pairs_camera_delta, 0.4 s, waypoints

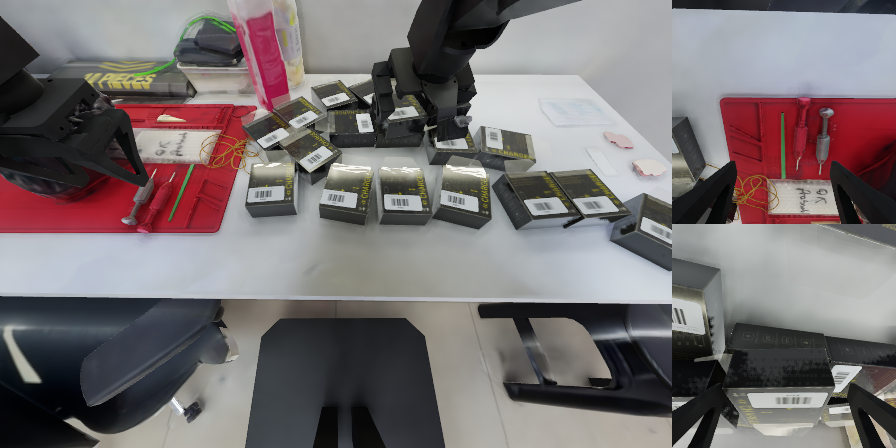R 119 -189 364, -7 17 98, -98 18 -10, 90. L -268 -56 249, 0 48 88, -100 0 -1, 69. Base. Camera 299, 0 -49 -87

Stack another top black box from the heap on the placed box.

R: position x=+0 y=+9 z=+18 rotation rx=-0.2 ry=+0.0 rz=-0.6 grip=-1 | L: position x=+0 y=+0 z=+0 rotation rx=-0.1 ry=+0.0 rz=+0.0 grip=+1 | base forward=+0 left=+0 turn_left=+0.0
